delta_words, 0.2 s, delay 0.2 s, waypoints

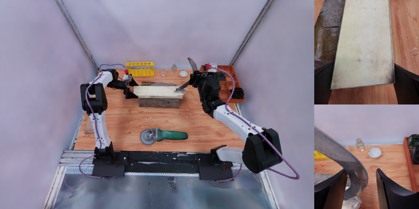R 216 577 535, -6 3 100, 99 15 5, 46. L -149 740 543, 96 29 -2, -2 -1 -100, 85. Camera 857, -1 86 51, 100 2 0

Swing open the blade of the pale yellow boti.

R right 59 down 30 away 5 tipaway 2 cw 5 tipleft 24 close 2 L left 1 down 2 away 1 tipaway 1 tipleft 1 close 41
